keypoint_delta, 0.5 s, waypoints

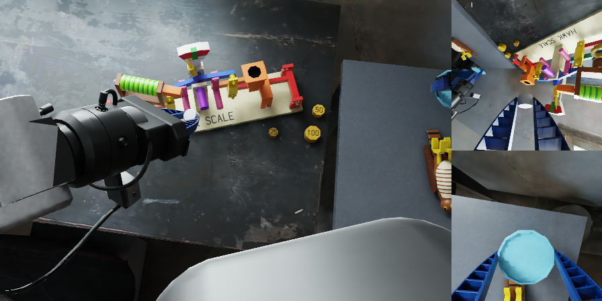R 431 792 355, -1 97 25, 100 0 6, 80. L -58 652 248, 53 72 45, -82 29 50, 22. Camera 869, 0 96 29, 100 0 0

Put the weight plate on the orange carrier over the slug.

R500500500541500503459500497 L588537598475518483441538503
